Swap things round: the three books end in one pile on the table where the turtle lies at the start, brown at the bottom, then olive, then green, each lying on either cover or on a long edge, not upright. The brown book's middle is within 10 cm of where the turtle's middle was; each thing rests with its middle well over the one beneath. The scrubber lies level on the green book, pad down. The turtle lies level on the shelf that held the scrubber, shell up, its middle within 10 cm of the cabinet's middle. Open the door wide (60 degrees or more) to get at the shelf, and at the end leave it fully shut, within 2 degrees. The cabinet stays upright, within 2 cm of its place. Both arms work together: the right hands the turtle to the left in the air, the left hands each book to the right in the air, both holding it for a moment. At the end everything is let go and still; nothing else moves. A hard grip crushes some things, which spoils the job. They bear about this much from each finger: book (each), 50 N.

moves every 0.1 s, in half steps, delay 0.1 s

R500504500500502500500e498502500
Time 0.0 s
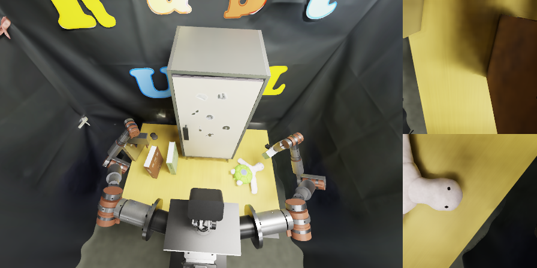C559 R625783380501597524582485555072e663767324 L398781391499600499600501494072e358759351

R500510506502510500500e494508498
R496524508502522500500e484518497
R495538508502530498500e476526493
R490548507504538498500e467536490
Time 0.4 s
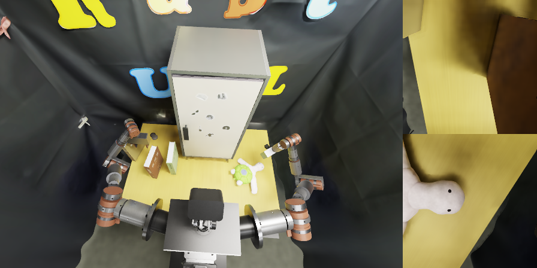C559 R624787380504597524589485544072e661769323 L398781391499600499600501494072e358759351

R488556505504546498500e461542486
R486564501506552498500e453546481
R484564497508554498500e451550477
R484566493510556497500e444550471
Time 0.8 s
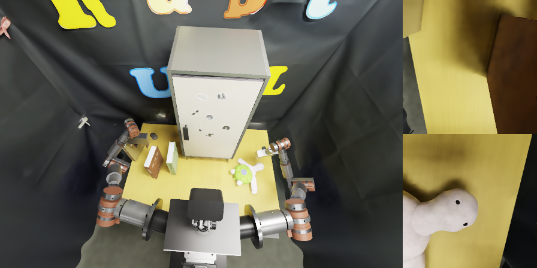C559 R622802380517596523598483501072e650780318 L398781391499600499600501494072e358759351

R481562489514558495500e442550467
R481558483516560493500e440546466
R479554479518558495500e436544462
R480544475520554495500e437540458
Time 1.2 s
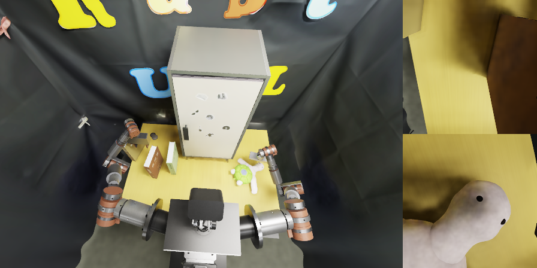C559 R618816377532592522586482453072e636790311 L398781391499600499600501494072e358759351

R480536473522552495500e439534458
R482528475524550495500e443530459
R480520475522542495500e448524461
R482514475522538495500e452520465
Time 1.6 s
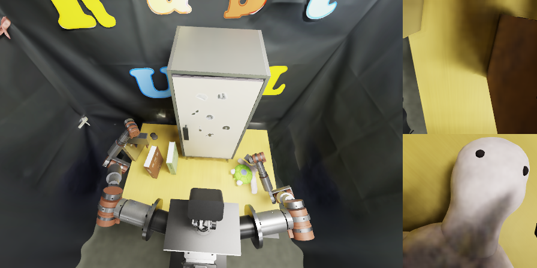C559 R614823370545587522560489421072e624797302 L398781391499600499600501494072e358759351

R485508479520532497500e458516469
R489504485516524497500e468510476
R493500490514518497500e477506483
R498498496508508498500e489504491
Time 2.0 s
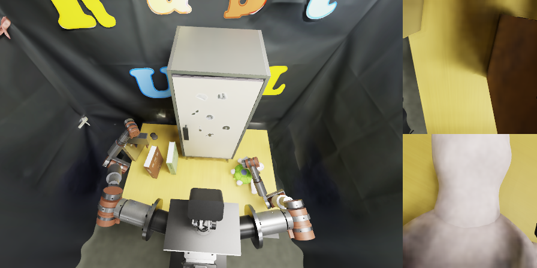C559 R611825366551583522542499409072e616800297 L398781391499600499600501494072e358759351

Re498500498
R502496504
R502496506
R502496506
R502496504
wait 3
R506510504 L500488500
R512520507 L500478500
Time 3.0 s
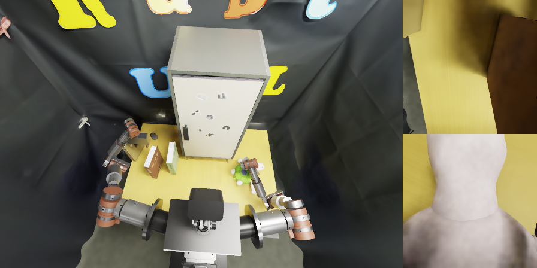C559 R611825367552582524542500409072e616801295 L398780391499600499600501494072e357758351

R514522505 L500474502e473458510
R514522505 L500474500e460448508
R516524505500502500500 L496472500
R512516503 L498480500
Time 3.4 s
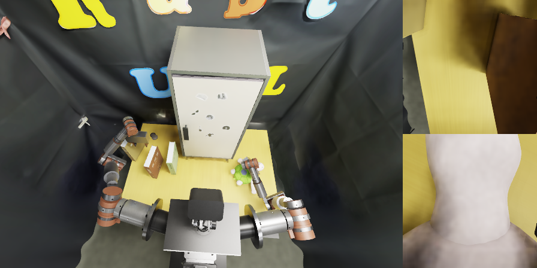C559 R614830368552582524541500409072e617801294 L398775391499600499600501494072e353750353

R510516503 L492484496e466460498
R512520505 L486482495e449446493
R514522505e518498503 L478480493
R514522507500502500500e520496505 L480480493
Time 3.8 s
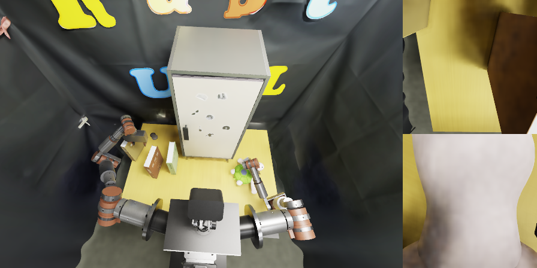C559 R616833369552582523541500409072e619801292 L396772390499600498600501494072e348744353

R514520507 L484482493e463458490
R510516505 L488486495e459450488
R506508502500502500490 L490494499
R502502498498502500490 L496498500
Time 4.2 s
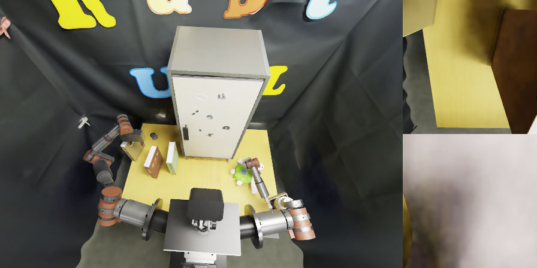C559 R618837370552582523540500408066e621801293 L392768389499600498600501494072e342737351

R500500500500500500481
R500498502500500500481
R502500498500500500481
R500500502500500500481
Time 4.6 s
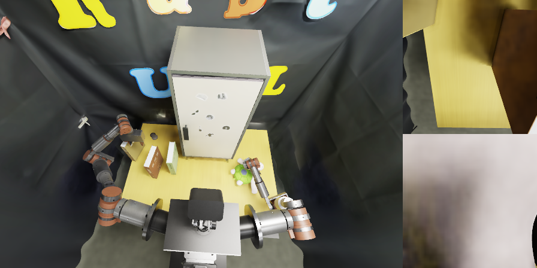C559 R619837370552582522540500408055e621801292 L392768389499600498600501494072e341737351

R500500500500500500490
R500498500500500500490
R500488498500500500490 L494494496
R500476500 L488486495
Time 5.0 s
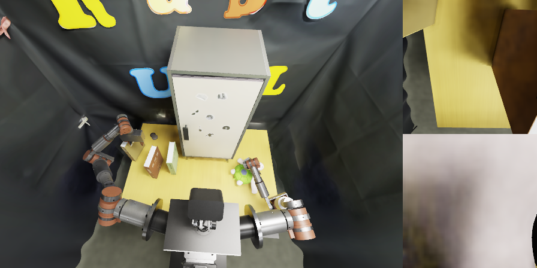C559 R619837370552582522539500408055e621801293 L392768388499600498600501494072e341736351

R500472502 L486484495
R500472502 L486484495e471460488
R500472502 L486484495e469454486
R500472502e513492521 L480482493
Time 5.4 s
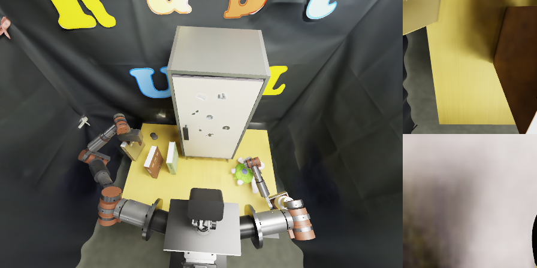C559 R619831370552582522539500408055e622800295 L389765387499600498600501495072e337731349

R500476502e513492521 L486486495
R502486502 L494492498
Le494490496
Le494490496
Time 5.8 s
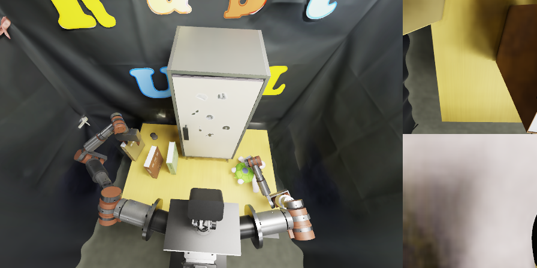C559 R619828370552582523539500408055e623799297 L387763386499600498600501495072e335728348

hold
hold
hold
R488498495492492500490e500498506
R463494478476472505490e503494518
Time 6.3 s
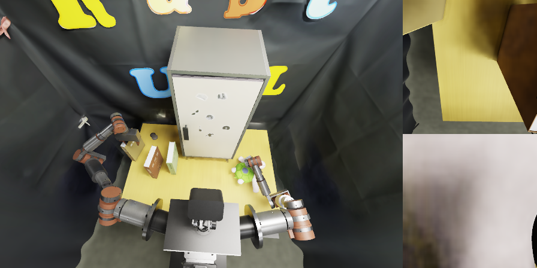C559 R618828369551583521542498409055e624799299 L387763386498600498600502495072e335727348

R440486462463452510490e508490526
R433478448457440511490e508486532
R443476449462444508490e508486530
R466482468476464503490e505490520
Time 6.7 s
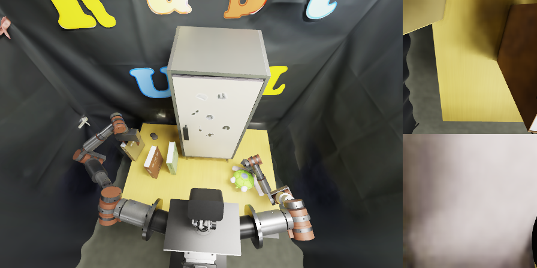C559 R606825360539591514571480433055e625797303 L387763386498600498600502495072e335727348

R487492489492486500490e500496508
hold
hold
hold
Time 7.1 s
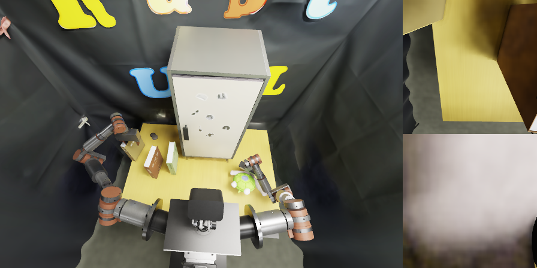C559 R603823357536592512579476443055e625796305 L387763386498600498600502495072e335727348

hold
R496502500498496502490e500500500
R480506503496488504490e496500500
R460510506494476504490e488500505
R440514508492464506490e482500505
R420516507491454511490e478500507
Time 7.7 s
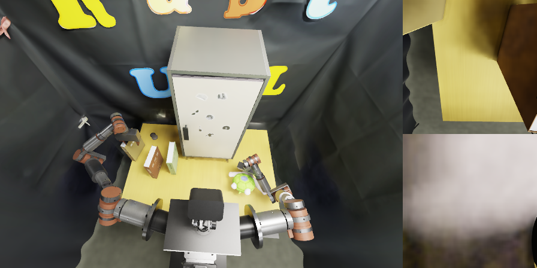C559 R596825358531594514588477459055e623796306 L387763386498600498600501495072e335727348

R402518504489444513490e473498510
R388518499489436515490e469498510
R373516492489430517490e465496510
R363514484489426517490e461494512
